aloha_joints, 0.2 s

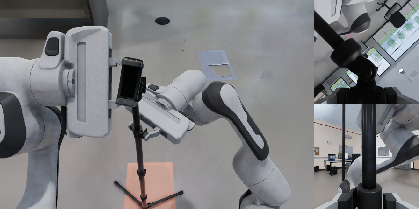R joints 148 -50 -75 -66 36 88 -18, 400 78 829, -77 64 2, 64 77 0, 37. L joints -21 -5 25 -58 -90 85 -38, 382 85 1023, 0 -100 -2, 73 -1 69, 42. Camera 115 35 1288, 63 -1 -77, 0 -100 1
[-0.368, -0.088, 0.442, -1.011, -1.572, 1.481, -0.672, 0.54, 2.585, -0.878, -1.312, -1.143, 0.633, 1.529, -0.323, 0.47]

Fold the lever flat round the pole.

[-0.368, -0.088, 0.442, -1.011, -1.572, 1.481, -0.672, 0.00, 2.583, -0.873, -1.314, -1.146, 0.635, 1.535, -0.324, 0.49]
